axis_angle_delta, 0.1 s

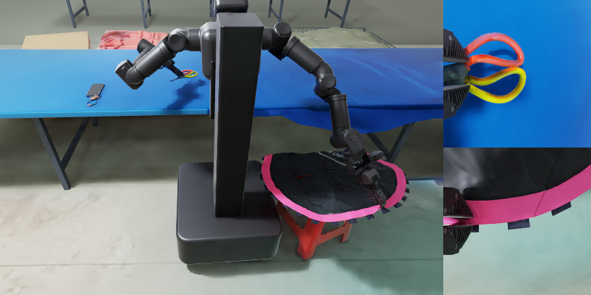R -535 -657 -89, -50 -47 -73, -75 -19 63, 10. L 436 258 94, 43 -50 -75, -76 -65 -1, 31. Camera -1329 154 894, 78 -8 -62, -8 -100 3

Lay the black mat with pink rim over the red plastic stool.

right position: 0.2 0.2 -0.6; rotation: -0.52 0.68 -0.52 2.7; gripper: 0.0
left position: 0.0 0.0 0.0; rotation: 0.00 -0.63 -0.77 0.1; gripper: 0.0
